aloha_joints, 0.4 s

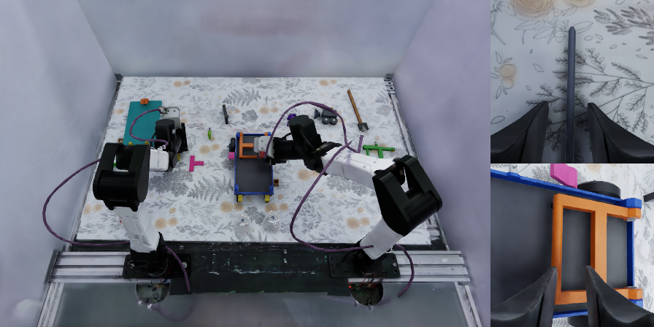R joints 33 93 52 6 -34 -54, 329 -9 111, 27 83 -49, 88 0 48, 21. L joints -4 105 43 29 -5 -3, 443 288 22, 85 3 -53, 4 -100 0, 29. Camera -194 36 937, 50 1 -86, 0 -100 -1
[-0.078, 1.825, 0.753, 0.506, -0.091, -0.060, 0.32, 0.577, 1.617, 0.909, 0.096, -0.591, -0.951, 0.23]

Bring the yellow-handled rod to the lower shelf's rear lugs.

[-0.078, 1.825, 0.753, 0.509, -0.091, -0.057, 0.00, 0.577, 1.617, 0.909, 0.096, -0.591, -0.951, 0.24]
